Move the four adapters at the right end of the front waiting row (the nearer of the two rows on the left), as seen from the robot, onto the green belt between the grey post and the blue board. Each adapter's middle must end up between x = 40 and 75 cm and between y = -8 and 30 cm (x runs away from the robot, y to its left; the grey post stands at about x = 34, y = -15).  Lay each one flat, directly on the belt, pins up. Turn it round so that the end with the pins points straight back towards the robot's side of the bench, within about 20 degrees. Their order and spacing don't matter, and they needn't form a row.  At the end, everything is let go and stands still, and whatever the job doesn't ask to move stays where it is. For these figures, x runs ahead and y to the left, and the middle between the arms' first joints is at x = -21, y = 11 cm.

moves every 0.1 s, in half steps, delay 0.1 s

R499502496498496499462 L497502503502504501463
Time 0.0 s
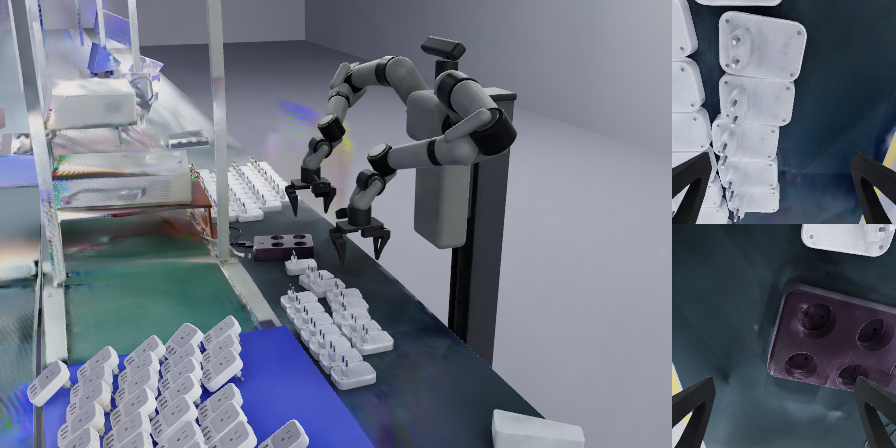C521 R483677741498600499406498465089e515590811 L516677653501600497593500537090e584589623

R500504487496490499462 L493504508502510501462
R494510475494476498475 L482510519506524502476
R488514464495466496500e485496482 L477516528508534501500
R490518456494464494500e479500475 L478520537510538497500e475496506
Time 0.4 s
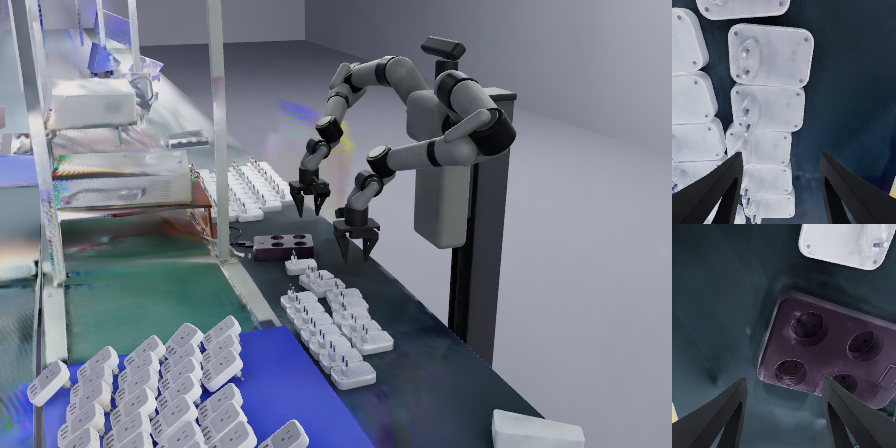C521 R481679738499600497412498453049e514590810 L511678655498600500597502524051e582590623

R490512452493464495500 L476520536510536497500e470496506
R492512452493462495500 L469512533508536501500
R490516456493462495500 L464508534509538503500
R490518456494464494500 L473514533509538499500
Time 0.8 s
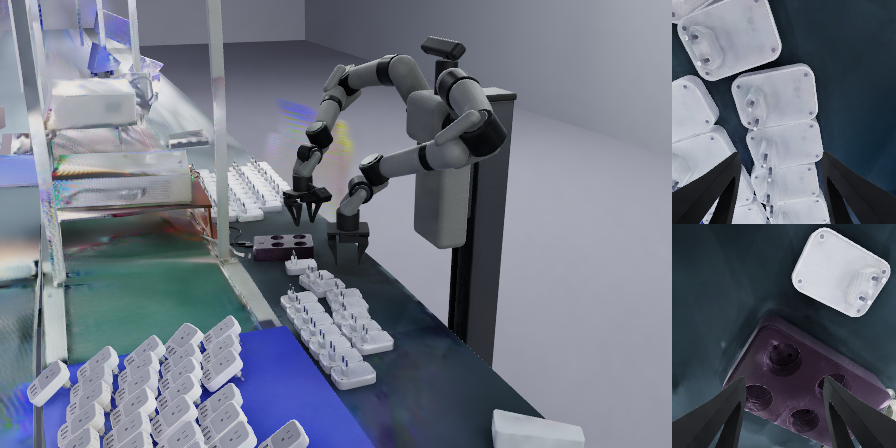C521 R477681729503600493426497433049e510592806 L507682662499600506600501498051e577591623

R495520456495464492500 L471516532510538497500
R499518457495462492500 L474520535510538495500
R498516459495462492500 L476518536508538496500
R497516467496464492500 L483516530508538496500
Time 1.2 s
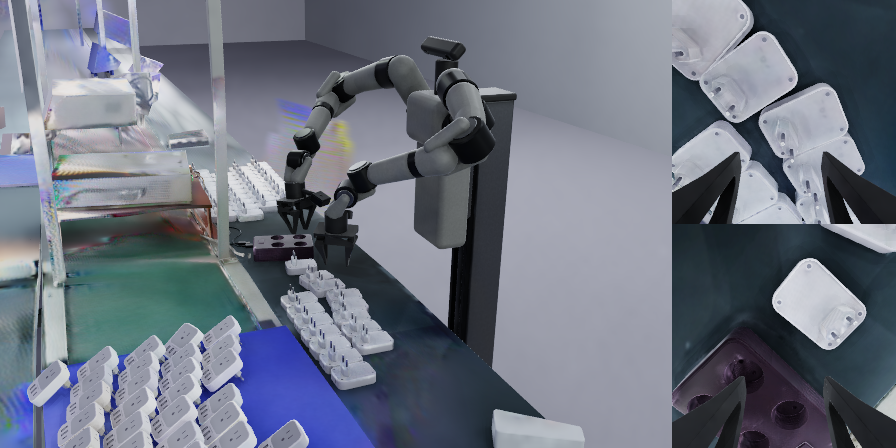C521 R475684722510599491444498417049e506597802 L500686668502599512596501472051e572595624

R500514470496464492500 L484512526508538495500
R503512474497462490500 L487510519508536495500
R503510475497462490500 L489510519508538495500
R503510475497462490500 L492510516507538492500
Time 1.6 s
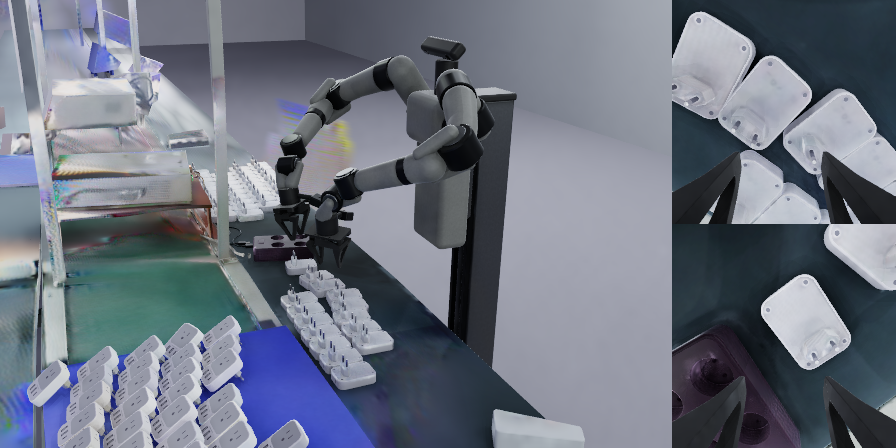C521 R473686718517598493467499406049e502601797 L497687672508598516586501448051e566599625

R504510478499462491500 L493510514507538492500
R504510478499464491500 L492506516506538494500
R506508479499464491500 L495508515506538494500
R505504485499476496500 L498504512504522495500
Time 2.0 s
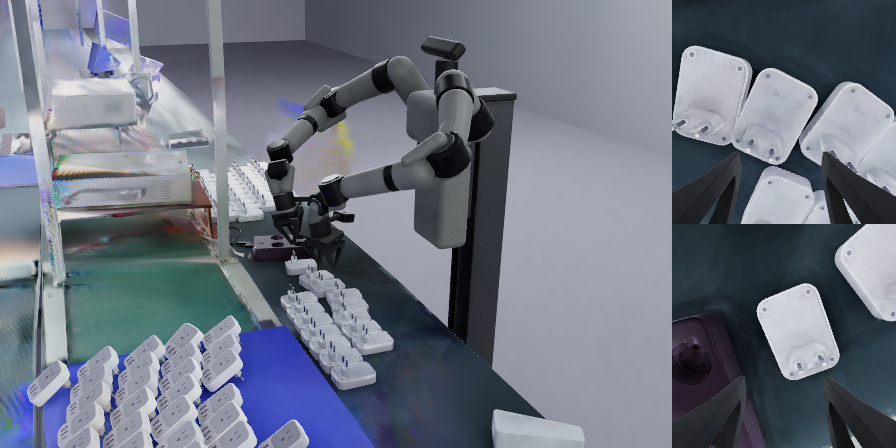C521 R473688715524597497490500400049e499606791 L495689674517597517569501428051e560604627

R505504487499476496500 L498504510502522494500
R504506489500472494500 L499504508503530492500
R503506486500478494500 L495504509504524495500
R507504486500474494500 L497504509504524495500
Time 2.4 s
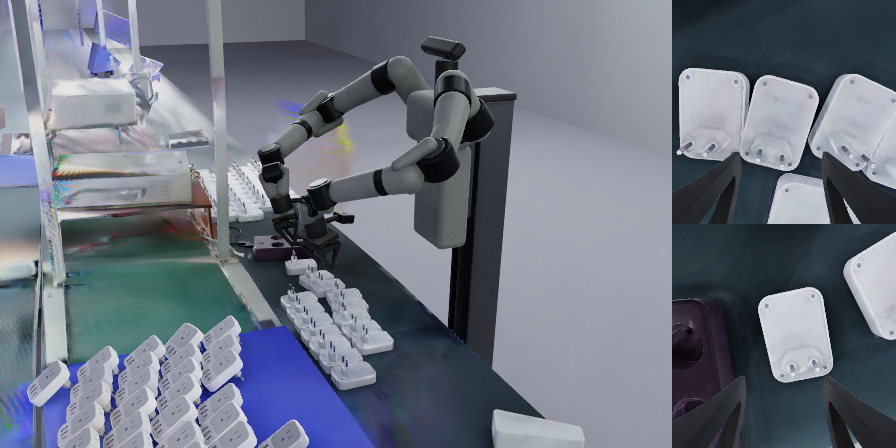C521 R472689714527596502505500400049e497608785 L494689676522596517558501418051e555607630

R505504487501466492500e485500448 L499504508503532492500
R504504484500472494500e487494448 L497504509502528494500
R504500482499482496500 L495502513503520497500e469496521
R504494484496490499500 L500502506501510496500e481490512
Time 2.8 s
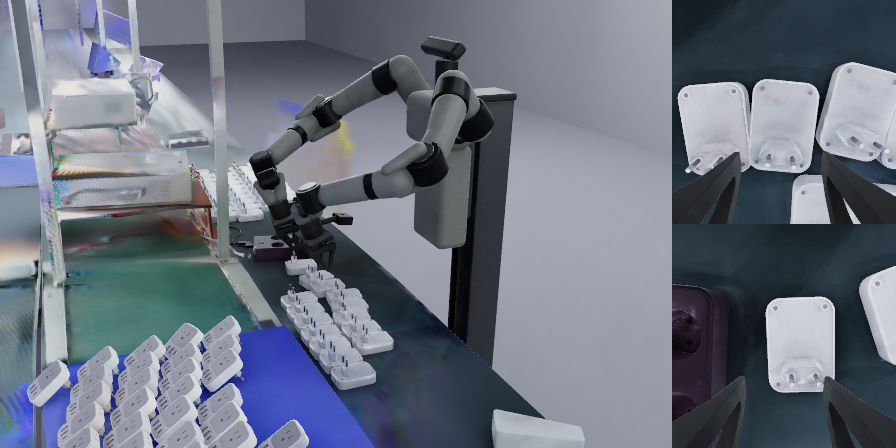C521 R472690713531595507521501402049e495610778 L494691677529595513543500410051e550609633

R503498492
R506498496 L497494503
R506498496 L499494504
R505498498 L499496502
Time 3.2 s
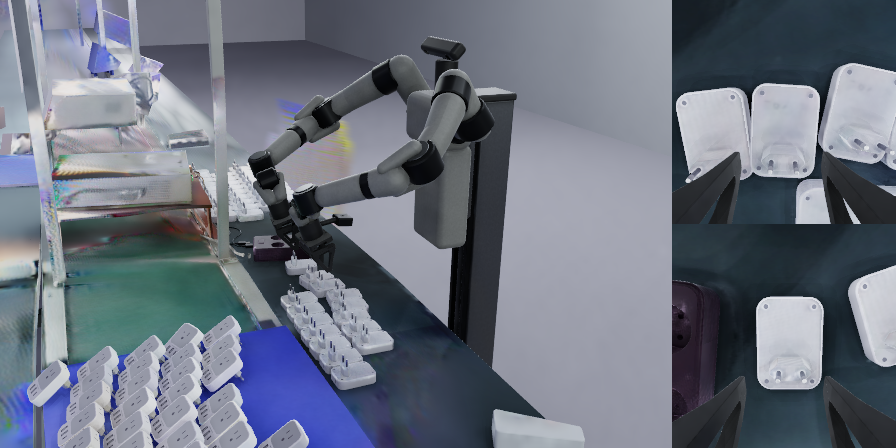C521 R472690712531595507522500403049e494610777 L494691677530595513542499409051e548609634

R503500497 L499496502
hold
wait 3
R501504498 L495504496500504500500
R499506496 L492508493500506500500
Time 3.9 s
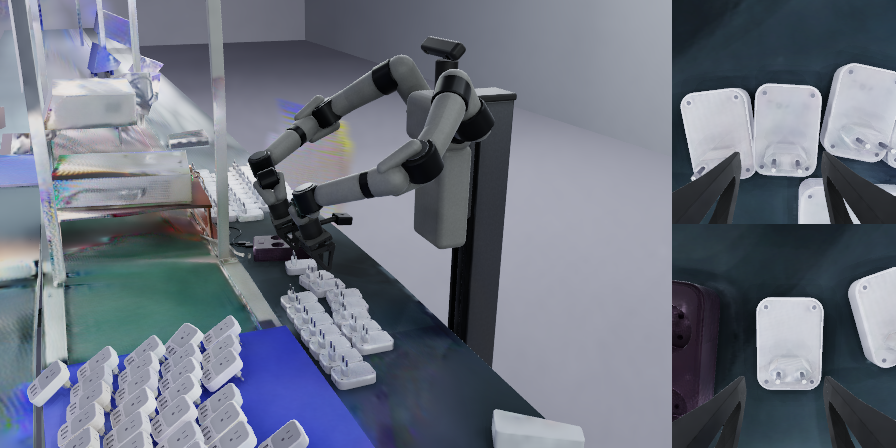C521 R473690712531595507523500403049e494610776 L494691677530594514540500409051e548609634

R501518492502502501500 L487520489499506502500
R499530491e497504478 L491532490500508500500
R500542494e498510476 L499544496e483516517
R501544498 L501546503e486516516
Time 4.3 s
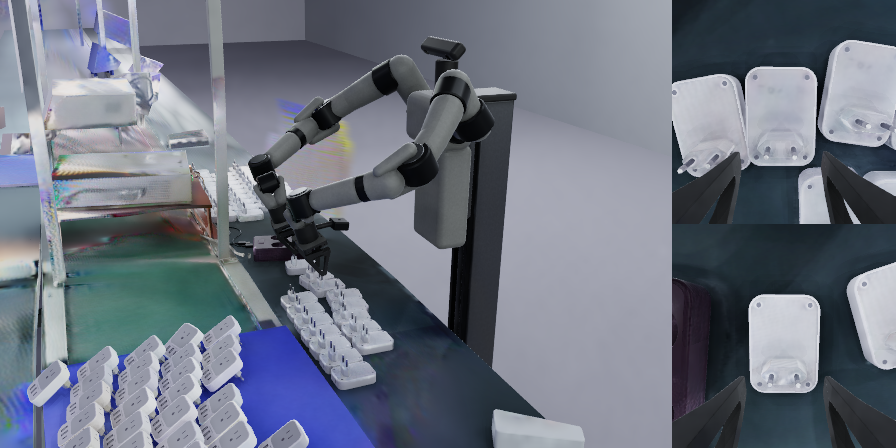C521 R473695711531595508523501403049e494611774 L491695675530595512537500407051e545611637

R500534494 L502538505
R503530497 L498526506
R501518496 L501518504
R499510496 L501514503
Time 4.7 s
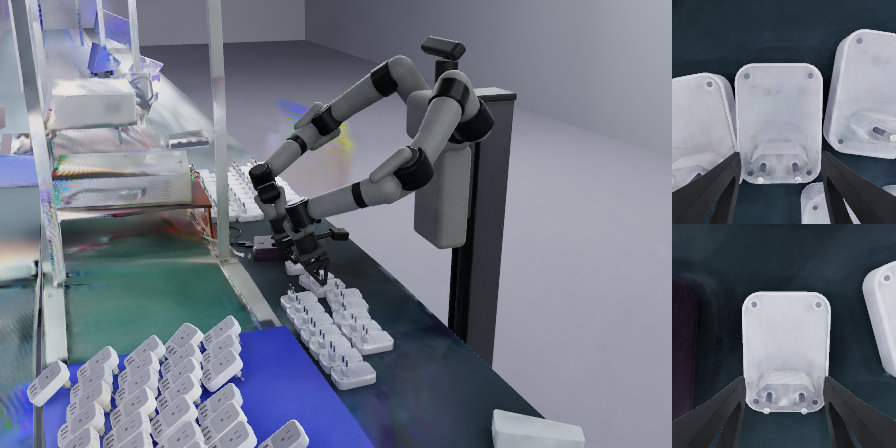C521 R473701711531595509523501403049e494614772 L492701675531595511536499407051e544614638

R499504496498502499460 L499506502502498501460
R501502498498502499460 L499504502502500501460
R500502500498502499463 L502504501502500501463
R499502497498502499466 L502504501500500500467
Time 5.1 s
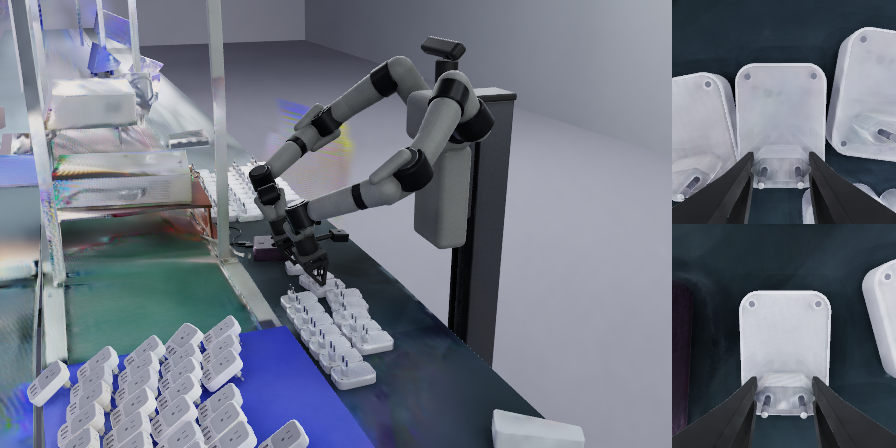C521 R473701711531595508523501403034e494615771 L491701675530595511536500407034e543614639

R499502497498500499466 L502504501500498500467
R500502500500500500466 L502504501500498500467
R500486500 L502488501
R500470500 L501472503
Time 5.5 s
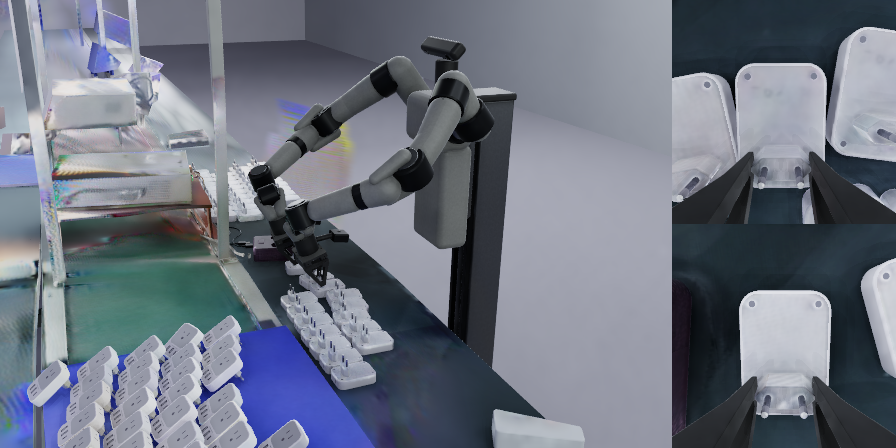C521 R473701710531595507522500402034e494614772 L491701675530595512536500407034e544613638

R500456500 L502456501
R492446504 L496448494
R492464504e497466503 L495464492
R496486505e497480497 L499486491
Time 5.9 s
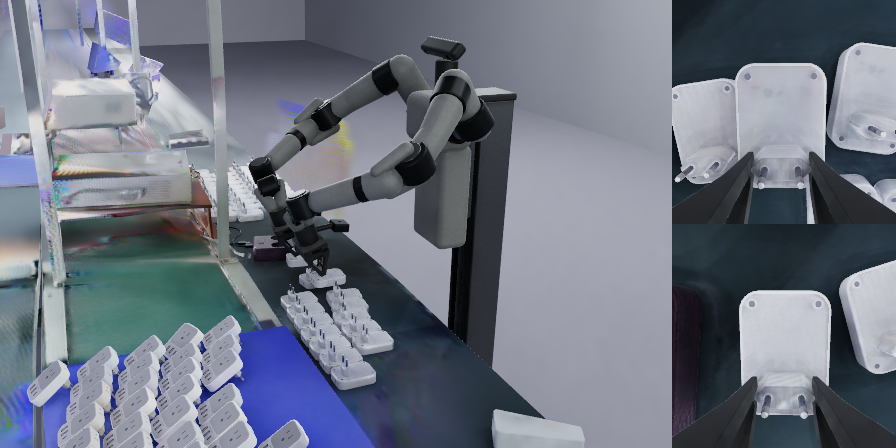C521 R473693710531595507523500403034e494610773 L491693676529595513536502407034e545610637

R497498501 L502498494
R496498501 L504500495
L503500497
L503500497
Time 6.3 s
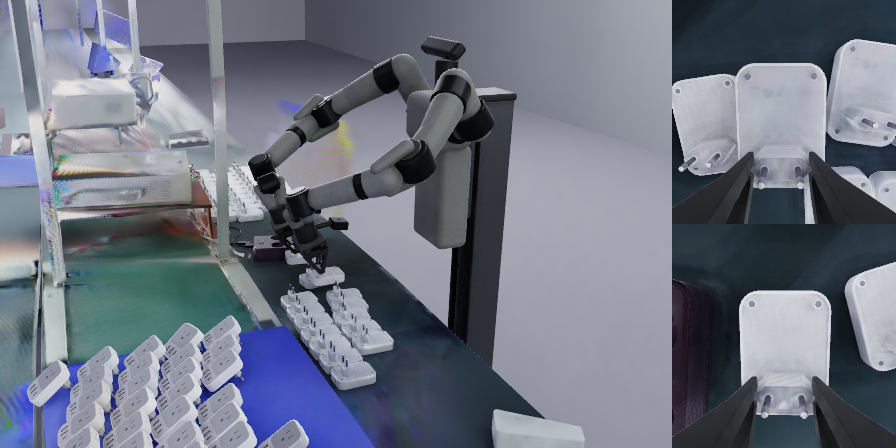C521 R473693711531595508523501403034e494608773 L491693676529595513536501407034e545609637

hold
hold
hold
R498488499500504500490 L497488497500496500490
R496476499500510500490 L495478496500492500490
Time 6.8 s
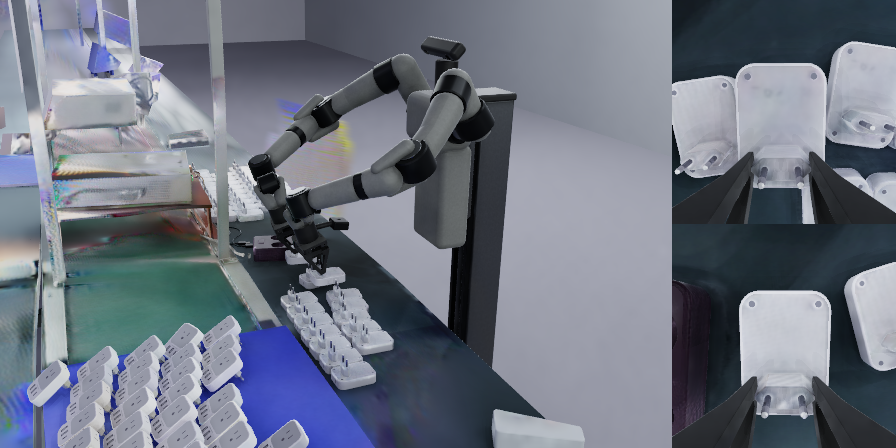C521 R473693710532595507521500402034e494607774 L492693676530594513537501407034e545608636

R484464498502520501490 L479464482499480502490
R474458501502528501490 L468456471499470502490
R467462503502534501490 L459458460497462501490
R467466503501536503490 L452460457497460501490e501464498
